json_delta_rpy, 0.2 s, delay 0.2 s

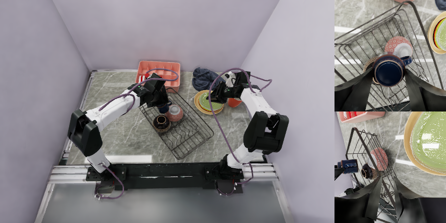R 379 -255 167, 51 57 -65, -4 -74 -68, 26. L 342 29 180, 58 -21 -79, 9 -95 31, 66. Camera -126 10 857, 51 -2 -86, -1 -100 2

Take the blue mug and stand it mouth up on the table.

{"right": {"position": {"x": -11.5, "y": 20.1, "z": 2.3}, "rotation": {"roll": 5.0, "pitch": 0.1, "yaw": -0.4}, "grip": 0.32}, "left": {"position": {"x": -7.6, "y": 2.1, "z": 3.7}, "rotation": {"roll": -5.3, "pitch": -0.2, "yaw": -0.2}, "grip": 0.29}}
